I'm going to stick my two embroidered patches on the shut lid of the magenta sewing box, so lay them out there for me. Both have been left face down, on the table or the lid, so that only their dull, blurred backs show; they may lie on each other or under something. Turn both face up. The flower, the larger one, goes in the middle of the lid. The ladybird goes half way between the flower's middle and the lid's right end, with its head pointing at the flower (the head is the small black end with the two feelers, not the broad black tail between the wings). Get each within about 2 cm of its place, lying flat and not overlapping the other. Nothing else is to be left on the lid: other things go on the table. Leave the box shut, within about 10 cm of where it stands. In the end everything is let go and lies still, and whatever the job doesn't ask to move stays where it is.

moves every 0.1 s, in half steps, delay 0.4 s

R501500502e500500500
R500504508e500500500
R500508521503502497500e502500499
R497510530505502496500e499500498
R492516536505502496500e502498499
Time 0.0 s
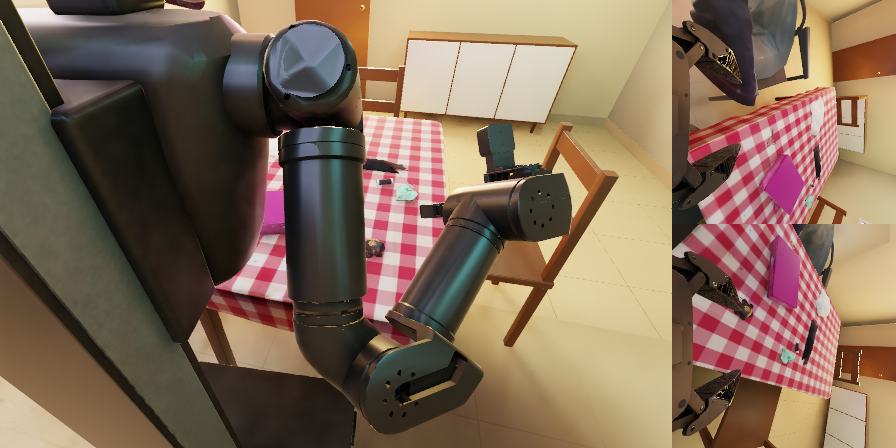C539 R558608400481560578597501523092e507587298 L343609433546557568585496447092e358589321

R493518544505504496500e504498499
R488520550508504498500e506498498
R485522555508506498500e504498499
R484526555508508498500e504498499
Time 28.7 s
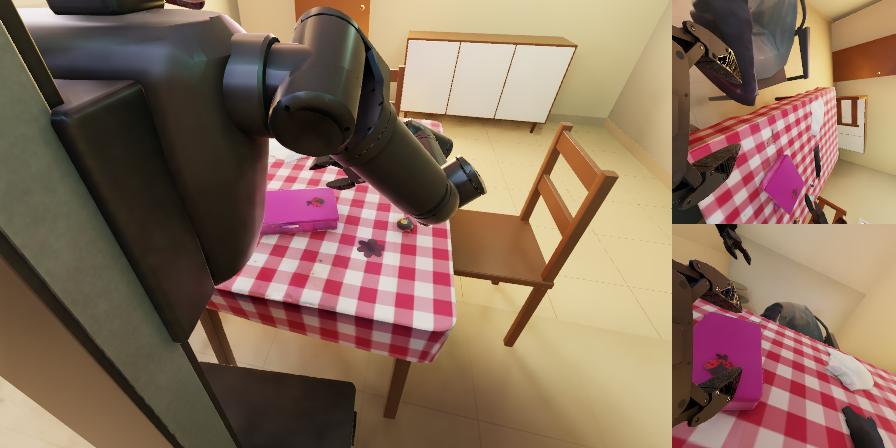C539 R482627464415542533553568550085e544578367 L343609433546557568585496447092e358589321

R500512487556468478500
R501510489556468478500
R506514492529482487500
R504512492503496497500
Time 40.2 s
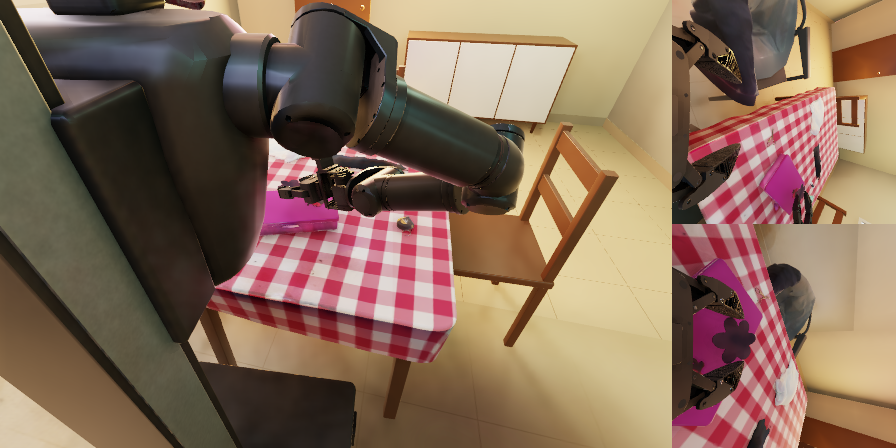C539 R464630460439538570575500566068e558564358 L343609433546557568585496447092e358589321

hold
hold
hold
R500500500529484470500
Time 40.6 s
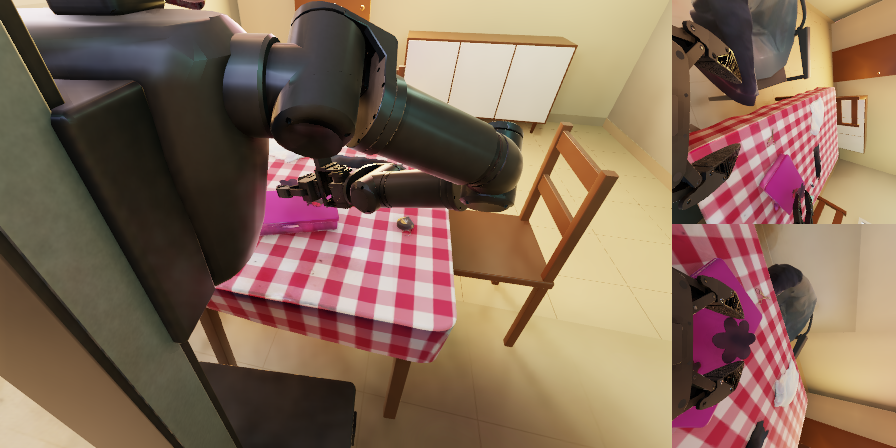C539 R464629460439538570575499566068e558564360 L343609433546557568585496447092e358589321

R500500500555466439500
R500502500562462429500
R503498501562462431500
R502498499562462431500
R504500501562462431500
R499498498562462431500
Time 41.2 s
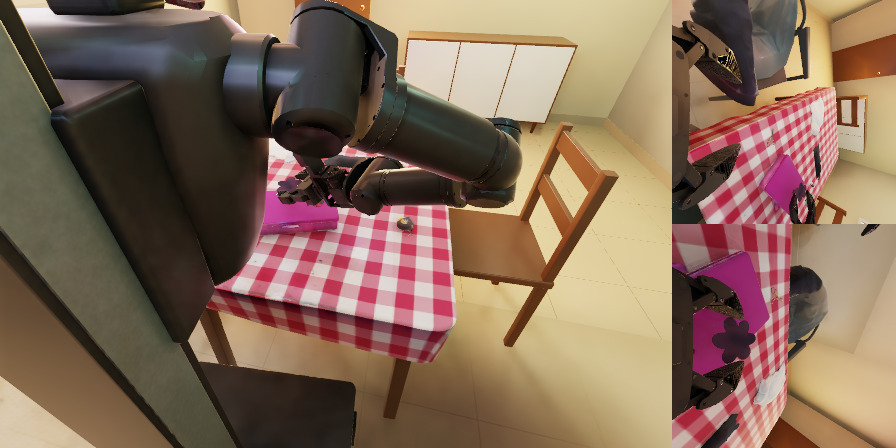C539 R463630460438537569558461572068e558563361 L343609433546557568585496447092e358589321

R501500497562464429500
R499500496560462429500
R499500496560462431500
R500502500562462431500
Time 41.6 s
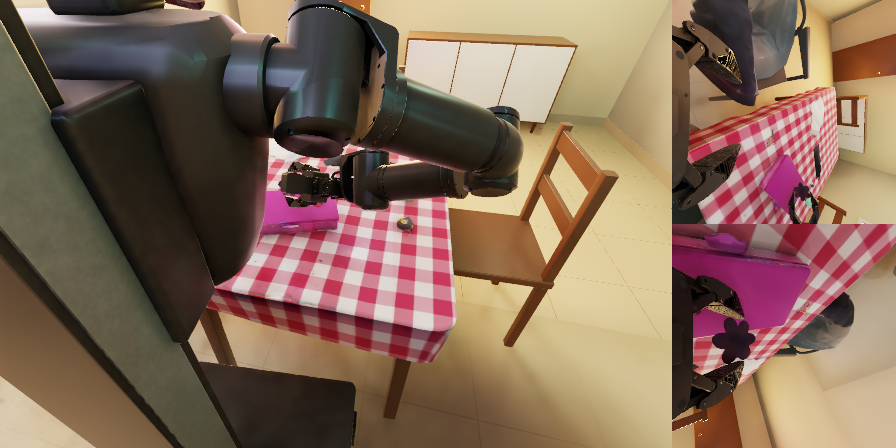C539 R464629460438537570496410544068e559560364 L343609433546557568585496447092e358589321

R501506497562462429500
R504504499562462429500
R504504501562464429500
R505516503545474448500
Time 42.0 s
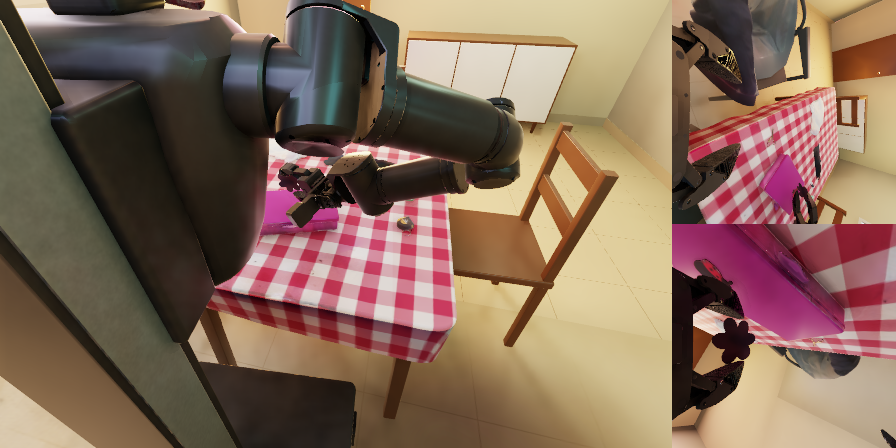C539 R463629460438537569443418492068e559557367 L343609433546557568585496447092e358589321

R503526501528482468500
R504532501521486473500
R504528501520488475500
R503520501514492483500
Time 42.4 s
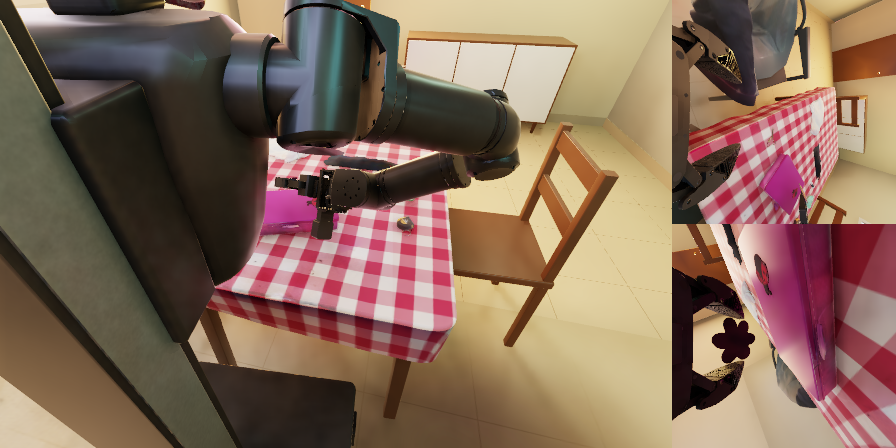C539 R463629459438537569422465448068e558556370 L343609433546557568585496447092e358589321

R504518499512494486500
R502518499516492483500
R504522499516492483500
R502516499507496489500
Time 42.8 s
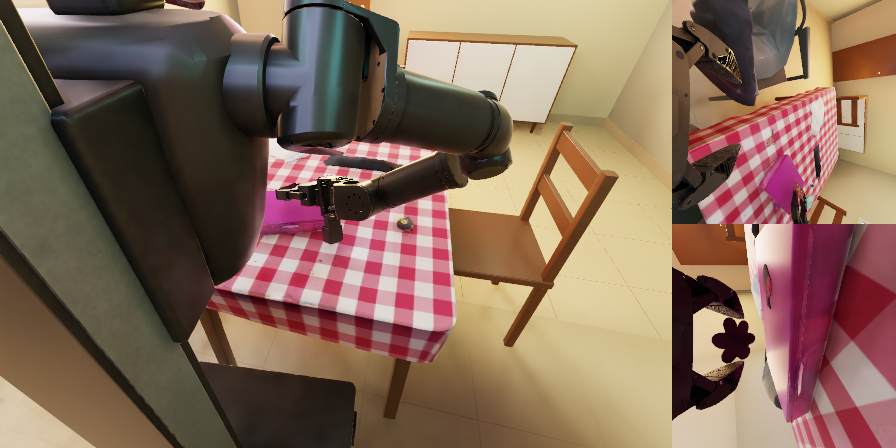C539 R463635459438538569423486438068e557557372 L343609433546557568585496447092e358589321

R504512499
R502508499
R503508501
R502508499
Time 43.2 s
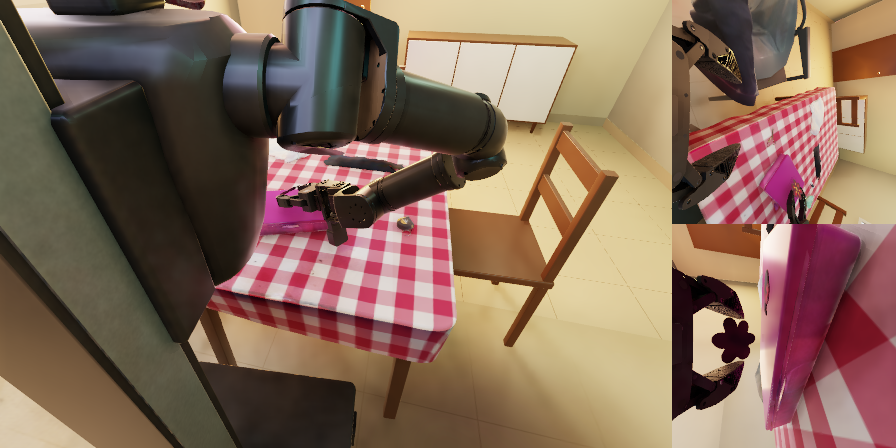C539 R463637459438537569425499434068e556558373 L343609433546557568585496447092e358589321

R502506499
R501504497
R499502498500500500516
R500502500500500500516
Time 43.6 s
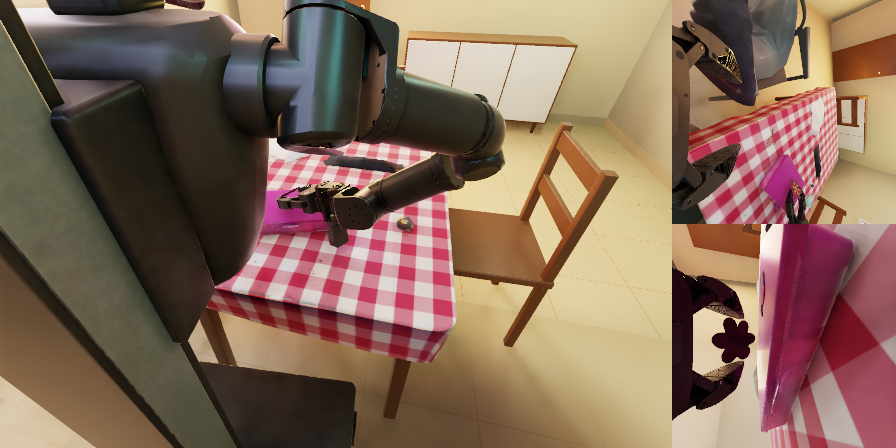C539 R463639459439538569425500434068e555559374 L343609433546557568585496447092e358589321

R500502500500500500513
R502500499500500500505
R500488500
R500476500
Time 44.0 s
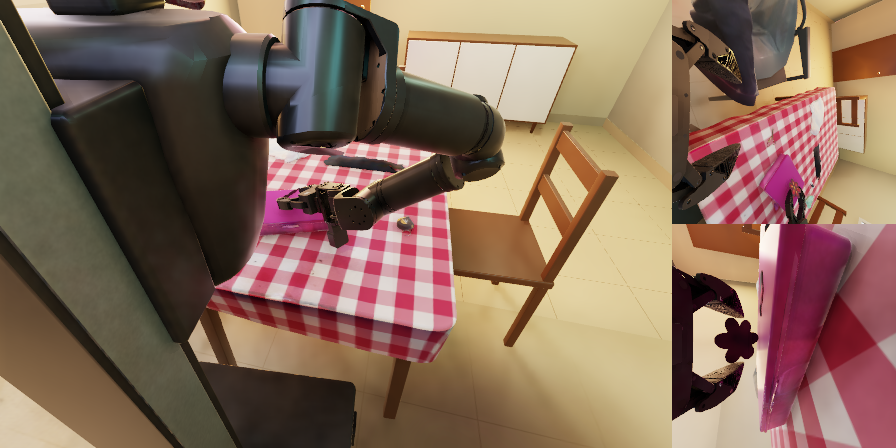C539 R463639459438538569425500434079e555559374 L343609433546557568585496447092e358589321

R503468501
R503466503
R504476505
R502488506
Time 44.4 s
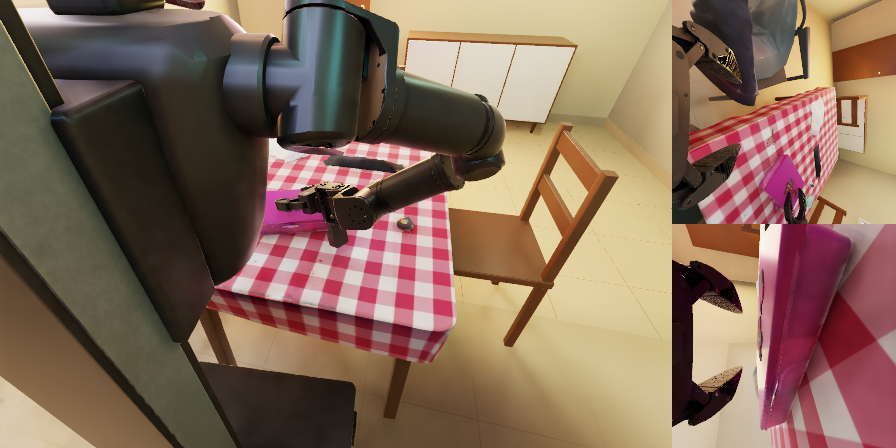C539 R463637459438538569426499433084e556558373 L343609433546557568585496447092e358589321

R503496503
R503498503
R503498503
R503498503
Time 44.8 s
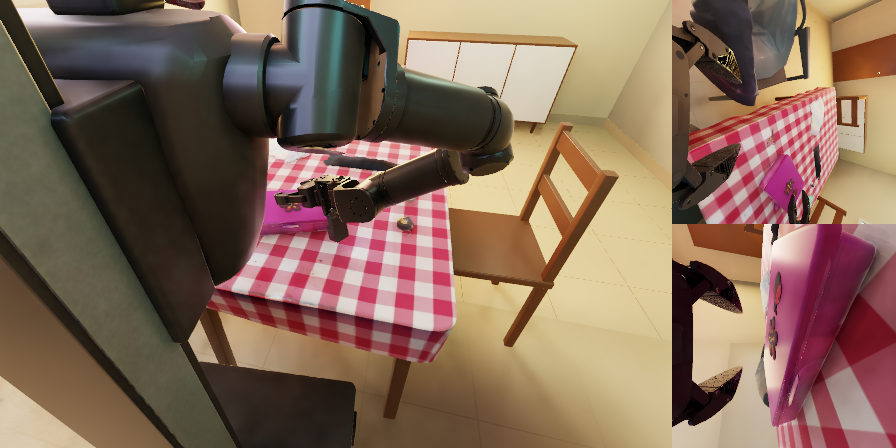C539 R463633459438538569426499433084e558556373 L343609433546557568585496447092e358589321

R503498503
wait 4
R545496497501504497500e516480485
R644482485501516496500e547438443
R716470467499530498500e562414403
R682472467498530501500e546432411
R575488477498512501500e518470457
R508494493
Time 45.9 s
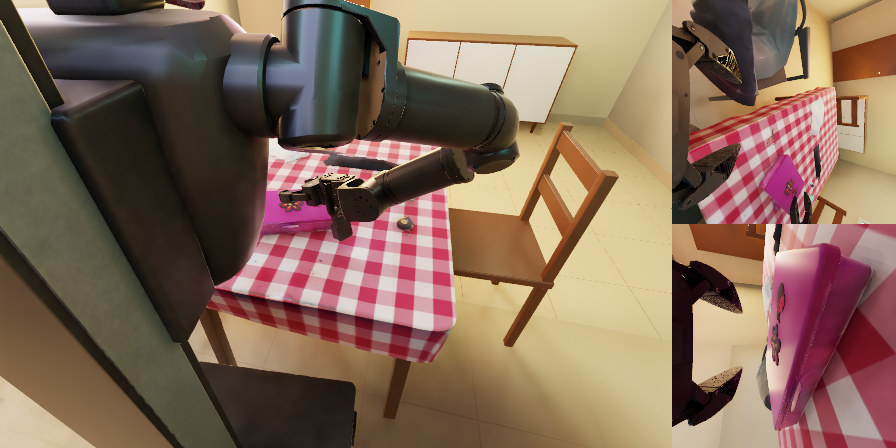C539 R475630458442537572422501437084e561551368 L343609433546557568585496447092e358589321

R495498497
R497502497
R497502497
R497502497
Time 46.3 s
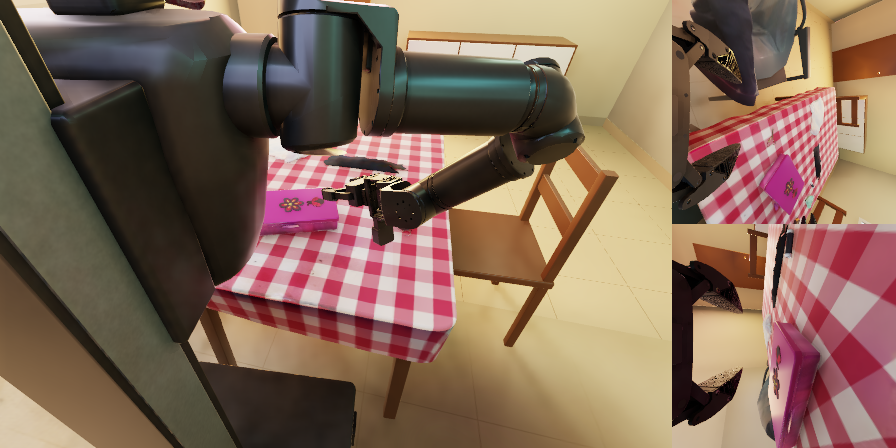C539 R499627455452538579415500448084e568542357 L343609433546557568585496447092e358589321

R497502497
hold
hold
hold
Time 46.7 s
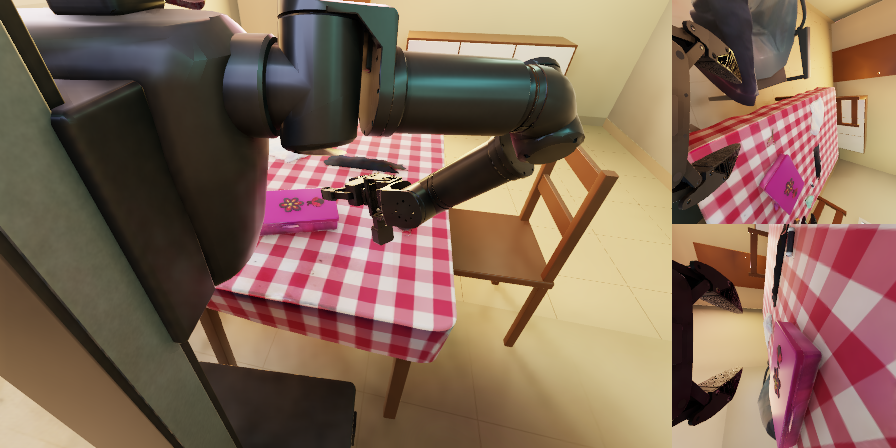C539 R499627455451538579415500447084e568542357 L343609433546557568585496447092e358589321

hold
hold
hold
hold
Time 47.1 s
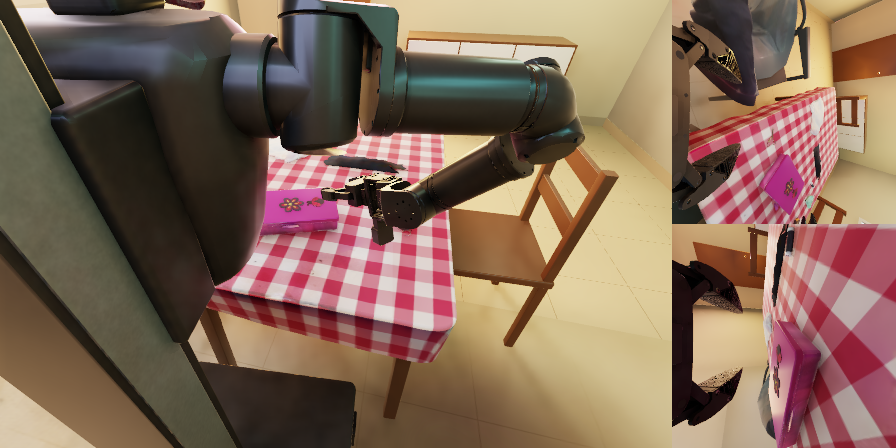C539 R498627454451538579415500447084e568542357 L343609433546557568585496447092e358589321

hold
hold
hold
hold
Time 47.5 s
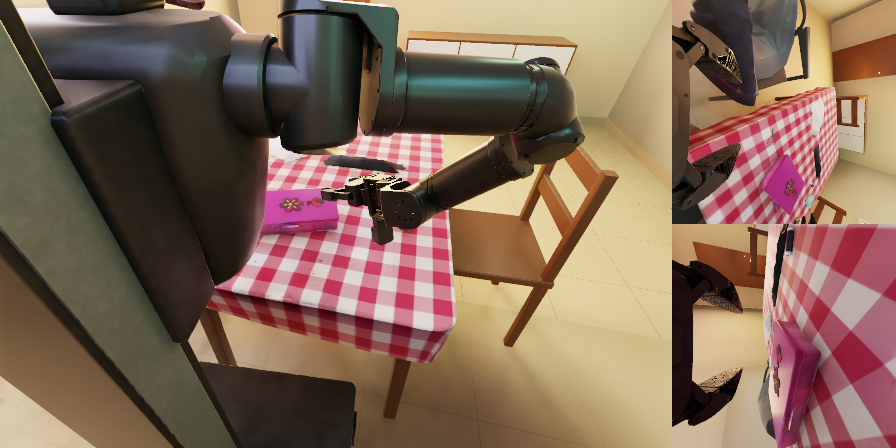C539 R498627454451538579415500447084e568542357 L343609433546557568585496447092e358589321

done
